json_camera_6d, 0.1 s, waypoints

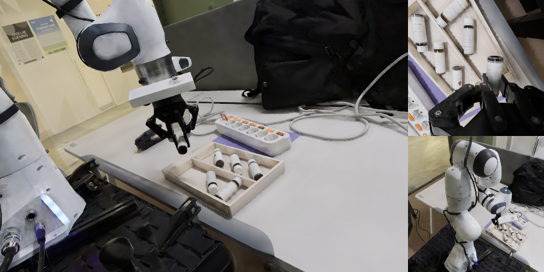R -54 19 685, 28 88 39, -96 29 5, 24. Camera 373, -29 -88 -38
{"arm": {"position": [-0.054, 0.019, 0.685], "rotation": [0.067, 0.385, -0.921, -0.957, 0.286, 0.050], "gripper": 0.024}}

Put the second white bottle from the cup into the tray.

{"arm": {"position": [-0.049, 0.036, 0.693], "rotation": [0.070, 0.384, -0.921, -0.956, 0.288, 0.048], "gripper": 0.000}}
